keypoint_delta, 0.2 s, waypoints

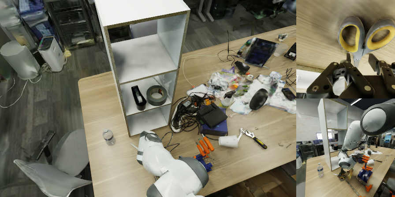R -51 1244 418, -41 83 38, -68 0 -74, 45. Camera 1264, -1 82 57, 100 1 0

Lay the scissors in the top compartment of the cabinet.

R497505505496499499501498507
